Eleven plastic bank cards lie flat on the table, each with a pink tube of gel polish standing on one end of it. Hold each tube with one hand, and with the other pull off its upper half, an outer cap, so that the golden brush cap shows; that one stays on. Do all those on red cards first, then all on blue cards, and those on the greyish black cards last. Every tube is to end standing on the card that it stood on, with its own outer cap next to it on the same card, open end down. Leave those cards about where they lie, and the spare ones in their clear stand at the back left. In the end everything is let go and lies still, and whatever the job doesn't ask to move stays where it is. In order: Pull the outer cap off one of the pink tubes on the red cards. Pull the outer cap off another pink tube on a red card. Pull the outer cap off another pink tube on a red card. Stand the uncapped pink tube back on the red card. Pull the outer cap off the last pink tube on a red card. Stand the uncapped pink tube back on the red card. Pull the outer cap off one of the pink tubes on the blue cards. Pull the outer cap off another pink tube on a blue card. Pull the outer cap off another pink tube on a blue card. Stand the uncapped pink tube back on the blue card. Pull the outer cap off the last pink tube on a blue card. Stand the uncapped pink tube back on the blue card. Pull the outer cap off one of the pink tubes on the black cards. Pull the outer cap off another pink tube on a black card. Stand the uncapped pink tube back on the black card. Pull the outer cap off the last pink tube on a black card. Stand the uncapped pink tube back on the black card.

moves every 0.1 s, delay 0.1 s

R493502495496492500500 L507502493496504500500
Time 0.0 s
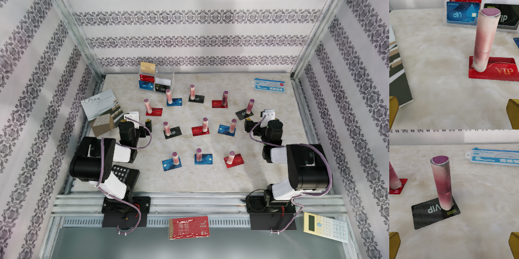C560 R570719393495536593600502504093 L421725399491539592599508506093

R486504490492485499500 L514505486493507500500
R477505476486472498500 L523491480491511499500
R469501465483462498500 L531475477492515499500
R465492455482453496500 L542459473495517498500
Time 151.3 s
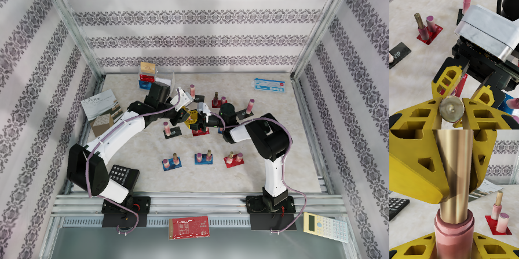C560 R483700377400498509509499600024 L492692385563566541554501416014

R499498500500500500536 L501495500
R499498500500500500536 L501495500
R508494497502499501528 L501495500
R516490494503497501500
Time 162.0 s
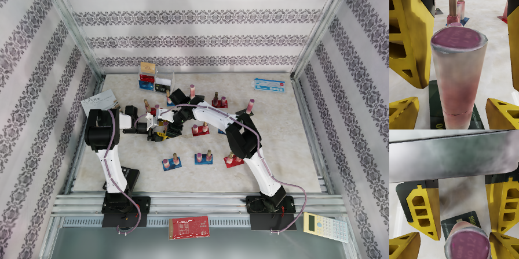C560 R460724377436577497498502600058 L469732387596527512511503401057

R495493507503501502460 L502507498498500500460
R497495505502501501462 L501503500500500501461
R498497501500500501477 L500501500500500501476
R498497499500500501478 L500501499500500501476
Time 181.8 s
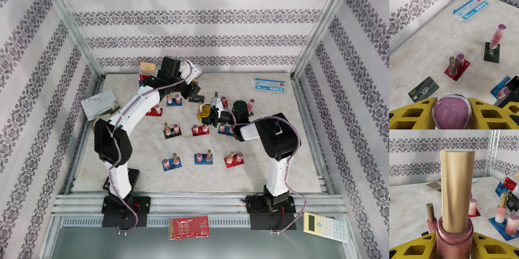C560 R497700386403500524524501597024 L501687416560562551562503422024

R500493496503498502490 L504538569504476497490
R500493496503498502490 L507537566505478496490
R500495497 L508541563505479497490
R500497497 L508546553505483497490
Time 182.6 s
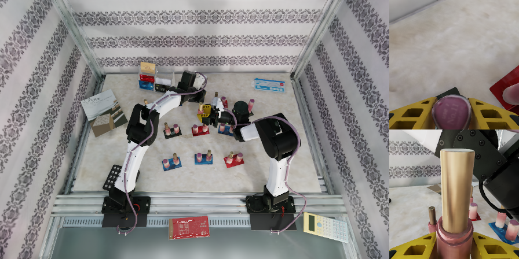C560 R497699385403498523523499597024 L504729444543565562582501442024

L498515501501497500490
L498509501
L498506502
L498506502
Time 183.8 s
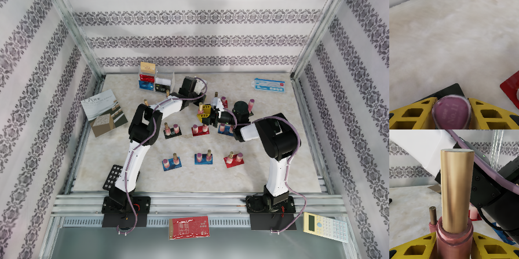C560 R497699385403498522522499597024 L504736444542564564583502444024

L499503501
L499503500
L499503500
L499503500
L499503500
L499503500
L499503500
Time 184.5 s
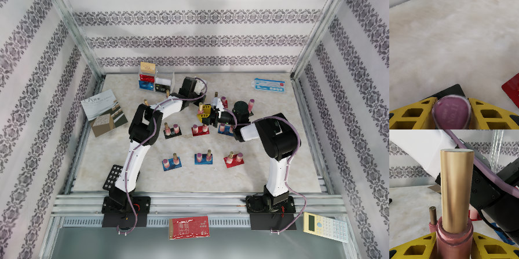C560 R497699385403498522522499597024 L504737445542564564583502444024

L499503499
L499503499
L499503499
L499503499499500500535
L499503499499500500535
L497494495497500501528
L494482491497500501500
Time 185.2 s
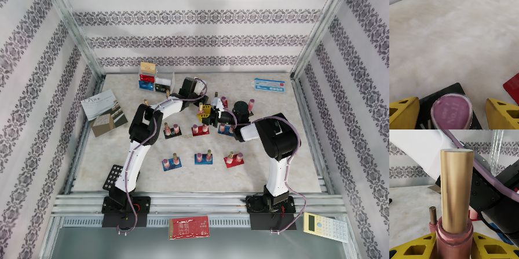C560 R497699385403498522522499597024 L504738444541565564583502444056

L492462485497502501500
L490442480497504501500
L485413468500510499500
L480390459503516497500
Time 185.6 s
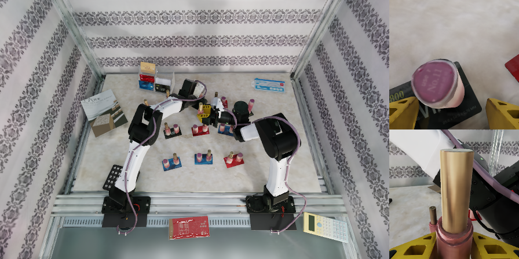C560 R497699385403498522522499597024 L501740439539571558583501444057

L478385445504522496500
L474390439504524495500
L473408429503526496496
L474423422501527497500
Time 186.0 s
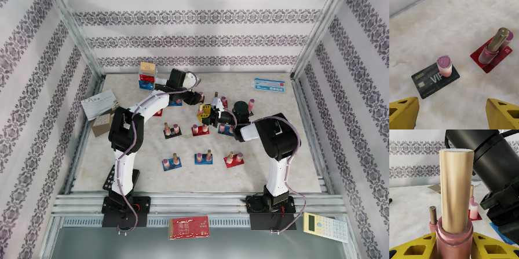C560 R497699385403498522522499597024 L494712426548569554574500433056

L477432416500527498495
L480433413500527497500
L489437411502526497500
L497441410502525496500
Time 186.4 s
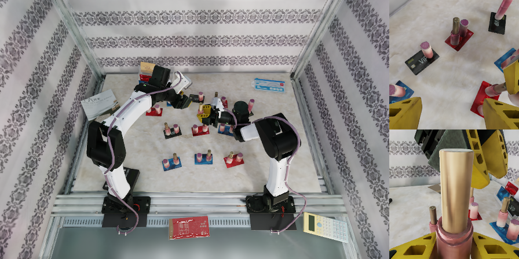C560 R497699385403498522522499597024 L488694406558569543560499420051

L505452423503522496500
L510462437503518496500
L522482468504512496500
L529498494504505497500
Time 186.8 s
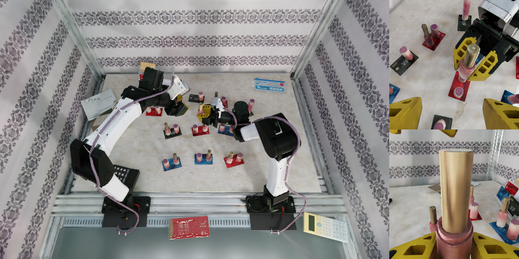C560 R497699385403498522522499597024 L489683389565567535547501412051

L525501501503504497500
L519501503502503498500
L508496500502501498500
L503488498503501497500
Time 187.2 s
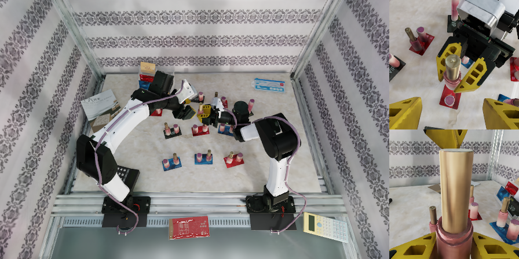C560 R497699385403498522522499597024 L497688388567568532543500410051

L502485497504501497500
L501485496503501497500
L501486496503501497500
L501486495503501497500
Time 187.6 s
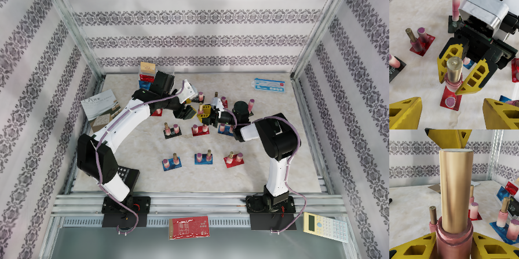C560 R497699385403498522522499597024 L497688388567567532543500410051

L501487495503501497500
L500487495502501498500
L500486495502501498500
L500486496502501498500
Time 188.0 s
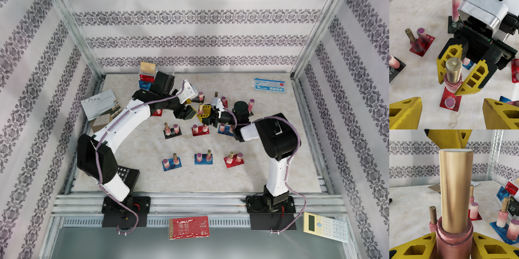C560 R497699385403498522522499597024 L498688388567567532543501410051

L500489497
L500494498
L501497499
L501498499
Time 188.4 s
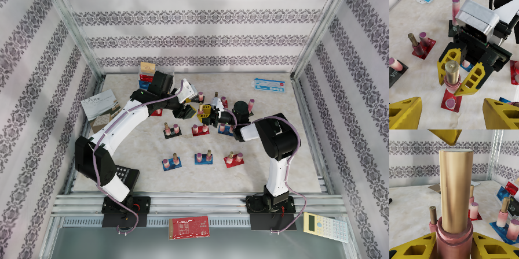C560 R497699385403498522522499597024 L497685388568565534543502410051

L501498499
L501498499
hold
hold
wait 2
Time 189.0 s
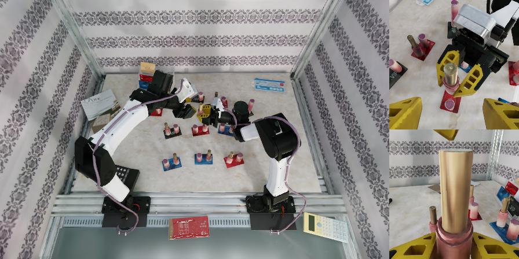C560 R497699385403498522522499597024 L498684387568565533542502409051

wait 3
L507504507502499500500
L514507512503498499500
L524513518503498499500
L531521524503498499500
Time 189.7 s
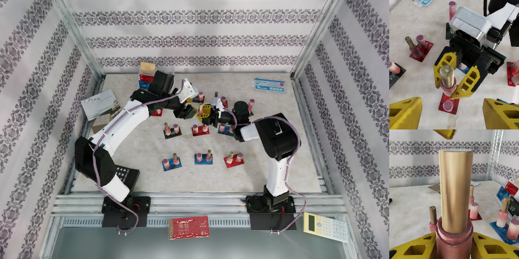C560 R497699385403498522522499597024 L500684387570564533541502409051

L525527523500497501500
L516526517499497502500
L507516514501497502500
L503508513502497501500
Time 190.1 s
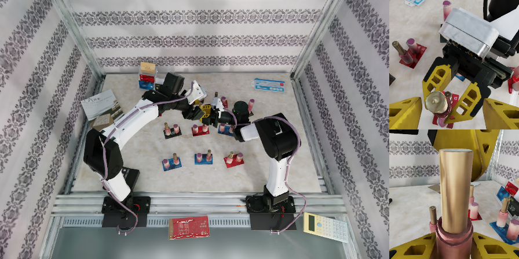C560 R497699385403498522522499597024 L507690389570565529539499408051

L502507513503496501500
L502508512502496501500
L502509512502496502500
L501509512502497502500
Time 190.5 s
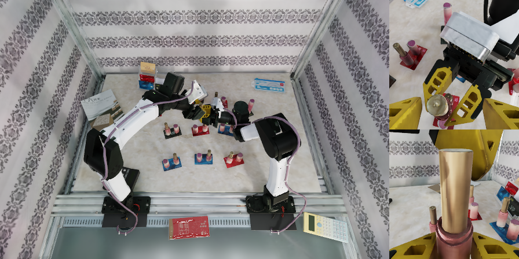C560 R497699385403498522522499597024 L508689389571564530540500408051

L501509510501497502460
L501507507501498501460
L500502504501499500467
L502501500500500500486
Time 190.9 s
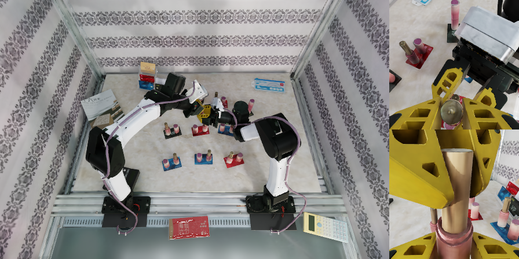C560 R497699385402498522522499598024 L507692392568565533542502409014

L502501500500500500487
L501501500500500500487
L501501500500500500487
R500500500500501500535
R500500500500501500535
R508495496502499500528
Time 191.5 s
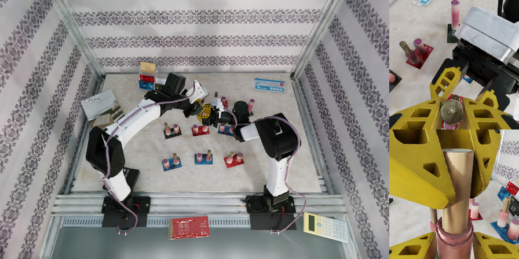C560 R497699385402498522522499598043 L508692392568565533542502409014

R517491491503497501500
R534500485500496498500 L498499500
R549513481496496495500 L498499500
R564523488492500489500 L488498494500501499490
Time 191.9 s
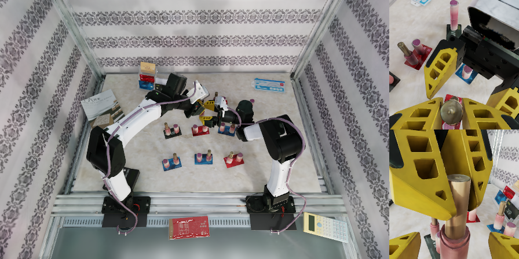C560 R503696384403497522522497597057 L508692392568565533542502409014

R570527495489503484500 L479497488500503498490
R572524501488506482500 L469498489500501499490
R571525503487508481500 L463493492501499498490
R571530507484510479500 L468489521503490498490
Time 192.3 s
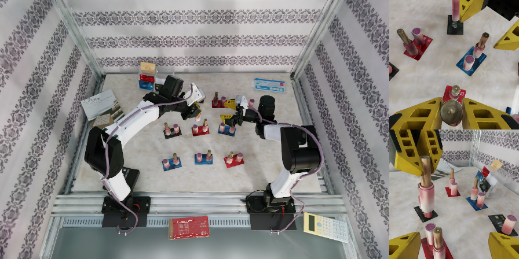C560 R527697388407511534534495594057 L503696392567567533545500410014

R572536507481511478500 L475494546503484499490
R572537506479511478500 L483501567502479500490
R572536505478510478500 L487507582502475500490
R568536505479505483500 L488514585501474500490
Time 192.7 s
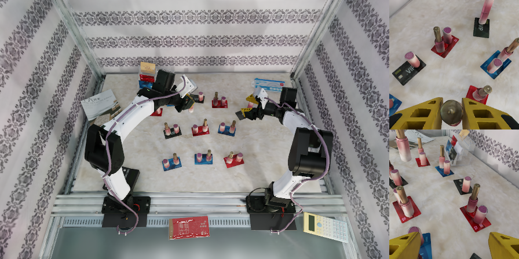C560 R552698397419533548548492587057 L495695406561566544558501418014

R564535503481501488500 L488515582501474499490
R552532504486497497500 L490515581502475498490
R541526506492495504500 L490516580503475498490
R511534510493496506500 L493523566504481498490
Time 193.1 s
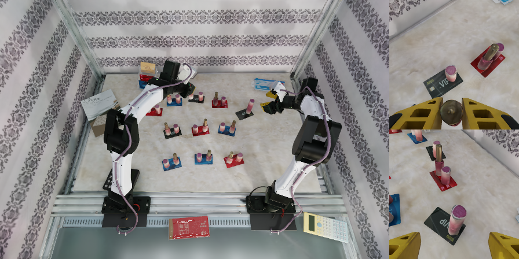C560 R575702405429549551553490584057 L493703432549566557575501434014

R486541514493497506500 L495531553504486498490
R474535507493497507500 L494544528502492499490
R473529503493497507500 L495551513501496500490
R484525498492499506500 L493543503499498501490
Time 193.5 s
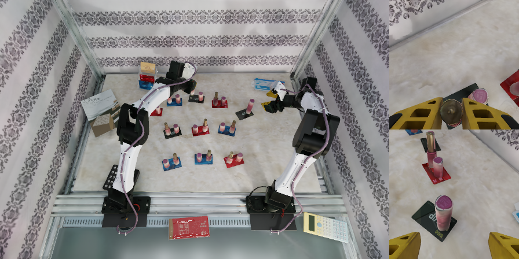C560 R575708409428549548550490586057 L492715446542565563583501444014

R493523496492500506500 L492537499497498502490
R495523495492500506500 L500517501500499500490
R495524494492500506500 L506502502502500499490
R495524494492500506500 L505499503
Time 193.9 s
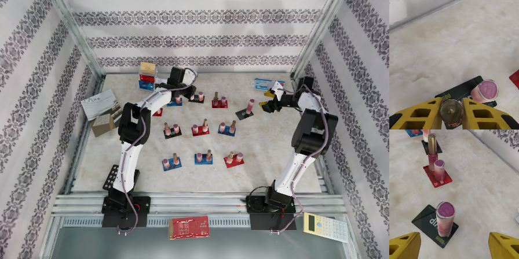C560 R574708410427549548550490586057 L492723445542566562583501444014

R494524494492500506500 L501501503
R495520495493499505500 L501502502
R496511497496499504500 L501502502
R496501498499499503500 L501508502
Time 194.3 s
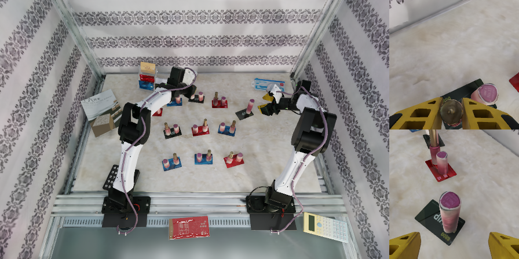C560 R573714409426550546551497586057 L492722446542565563583501444014

R496496498 L501514502
R497496498 L501514501
R497496499 L500514499
R498497499 L499512498
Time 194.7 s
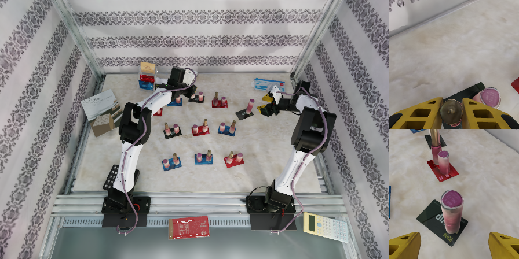C560 R573715409425549545551499586057 L493723447542564564583501444014

R499497499 L499511497
R499498500 L499512497
R500498500 L499512496
R500498500 L499511496
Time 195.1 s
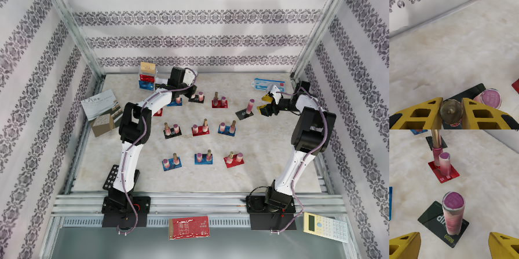C560 R572714408425548545551499586057 L493723447542563565583501444014

R500498500 L499509497
R500498500 L500505499
R500498500 L499505498
R500498500 L499505499
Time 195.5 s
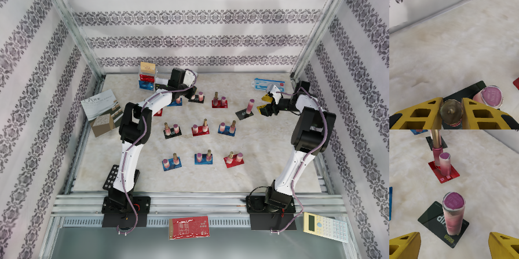C560 R572714408425548545550499586057 L493725447542564564583501444014

L499505498
R500498500 L499504498
R500498500 L499504498
L499504498
L499504498
L499504498
L499504498
R496504506500501499500 L499504498499500501540
R491510512500502499500 L499504498499500501540
R482517518 L499503499499500501534
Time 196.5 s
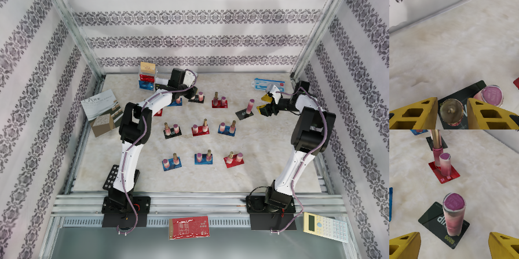C560 R571714409424548545550499586057 L493726446542565564583501445037

R477523523501503498500 L501495501501500500506
R481522518500502498500 L499480498501501500500
R488522513499501498500 L496469494
R499520509498502498500 L496449489502504498500
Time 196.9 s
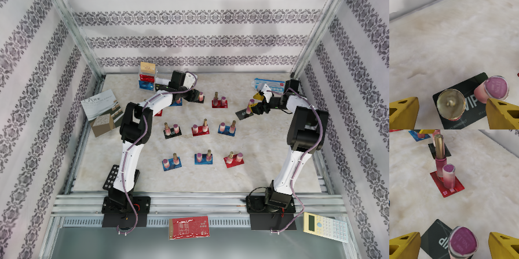C560 R562715412423546544548498587057 L492730445540567562583501445057

R505521507498503498500 L497427486505507496500
R506521506497503498500 L506400482517517488500
R506522505497503498500 L518380477529528481500
R506521505497502497500 L526384467534537475500
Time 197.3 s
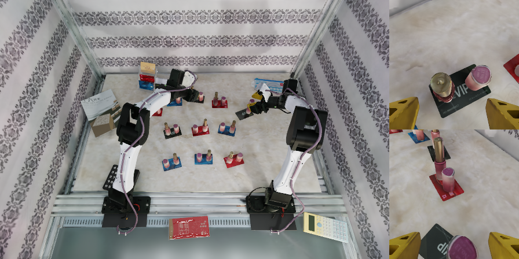C560 R561715413423545544549497587057 L492722439545568558580499440057

R506521505497502497500 L529394463537542472500
R505519504497502498460 L529411456533544470500
R504510504499501498460 L528420451531544469500
R503502503501501499462 L530431449525544469500
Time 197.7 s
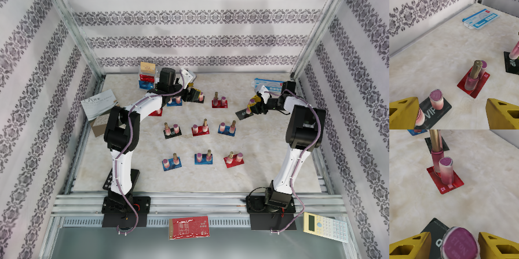C560 R562720413424548544550500587032 L502704430576541549556495417057

R503499502501501499478 L531438447521543469500
R502499502501501499478 L536438454519539471500
R501499501501500499478 L540449460516534474500
R501483500 L544475478510520484500
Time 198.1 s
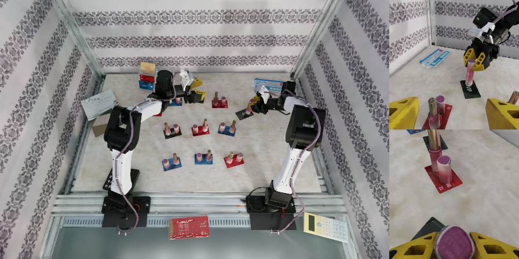C560 R562721414424548544550499587023 L514690418596511524525497403057

R501466500 L546487493507509491500
R495446498499502500490 L534488497505504495500
R488428495498503500490 L520487500505502497500
R468412490499504501490 L506486503504500497500
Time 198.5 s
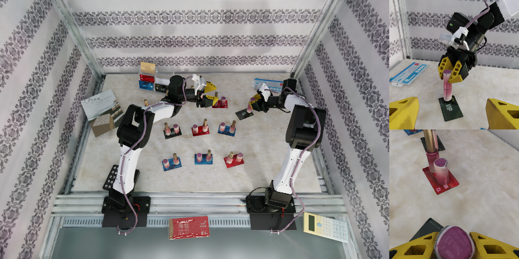C560 R563717415426550545552500586023 L529692411599503510511496401057

R447402488500504501490 L501485506505499498500
R433405485501502502490 L498485507505499498500
R431412484501502503490 L498484507505499497500
R445435485499503503490 L498485507505499498500
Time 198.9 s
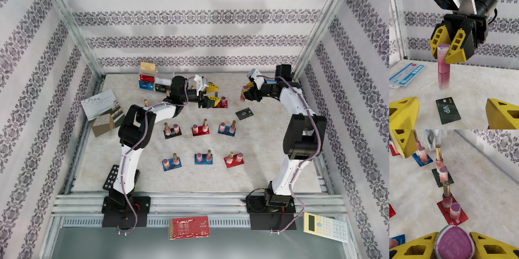C560 R546693414427550547552497585023 L530692411599503510510496401057

R456454487498503502490 L498485507505499498500
R471470489498502501490 L498487505504499498500
R479475490500500501490 L498492503503499499500
R490476491 L498496502
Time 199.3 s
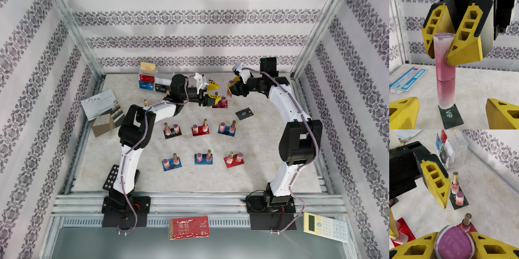C560 R531684411426550545552500586023 L531689412600501510510498401057

R495476493 L498496502
R498476494503500501490 L498496502
R498475494503500501490 L498496501
R497475494504500501490 L499496500
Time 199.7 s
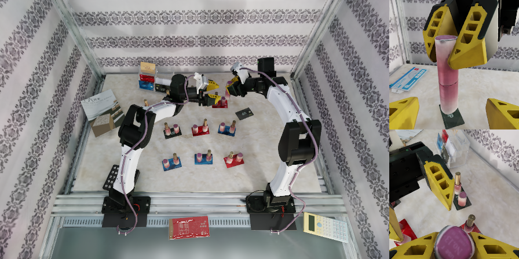C560 R530684411426551545552501585023 L530689412599501510510498401057

R497475494504499501490 L500497500
R497477494504499501490 L500497499
R498481495504499501490 L500497499
R499488496 L500497499
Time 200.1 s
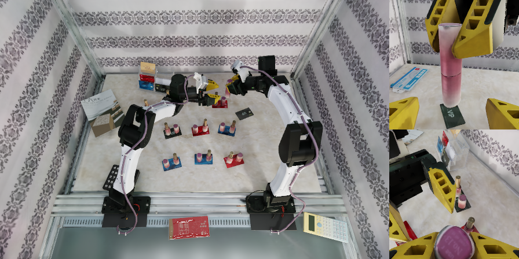C560 R529680410426549546552499585023 L530689413599501511511498401057

R499497497 L500497499
R499503499 L500497499
R499504500 L500497499
R499504500 L500497499
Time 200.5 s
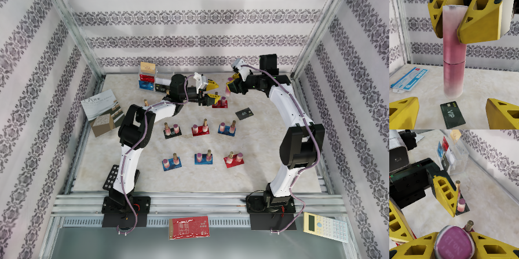C560 R529677410426548547552497585023 L530689413599501511511499401057

R499504500 L500497499
R499504500 L500498499
R499503500 L500498499
R499503500 L500498499
R499504500 L500498499
R500503500 L500498499
R500503500 L506501500499500500500
R500503500 L512504501
R500503500 L523506502
R500503500 L532511503
R500503500 L538520502496500501500
R500503500 L538532502493500503500
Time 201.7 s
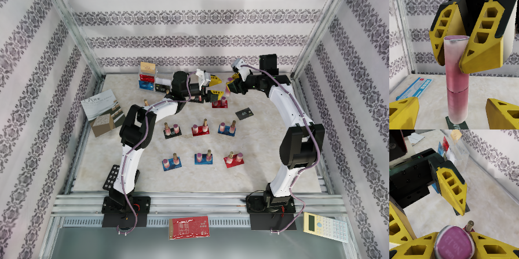C560 R529677409426548547552497585023 L535682414599497511512505401057

R500503500 L527536504492500504500
R500503500 L516532506492499504500
R500503501 L508529506493499504500
R500503501 L505527505493499504500
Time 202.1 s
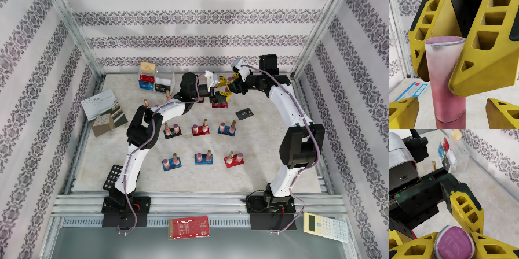C560 R529677409426548547552498585023 L543684413599496511511505401057

R500503501 L505527504493500504500
R500503501 L505529503493500504500
R500503501 L505529503493500504500
R500503501 L505527502493500504500
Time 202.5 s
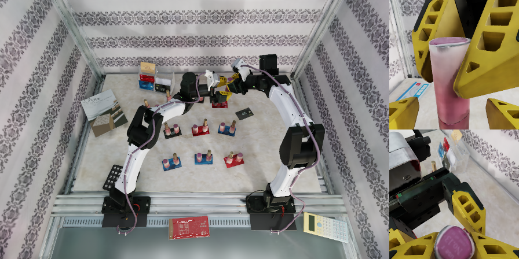C560 R529677409426548546552498585023 L543685414599497511511504401057

R500503501 L504519501495500503460
R500502500 L503507499498500501460
R500501500 L502497498500501500461
L500495500500500499476
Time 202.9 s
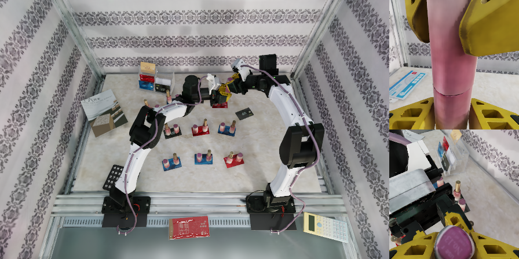C560 R529677410426548547552498585023 L544692414599501511511499401024

L500495500500500499477
L499495500501500499477
R499494499502499501490 L499501499499500500490
R498486500504499502490 L499508499498500501490
R497480500506498503490 L499515499496500502490
R495473499508497504490 L499524499494500504490
R495466499510497504490 L499529499492500504490
R495460499512496504490 L499534499491500505490
R495455497511496504490 L499537499490500506490
R495451495510496505490 L499539499490500506490
R494451498508496504490 L499538499490500506490
R494455500506496504490 L499536499490500506490
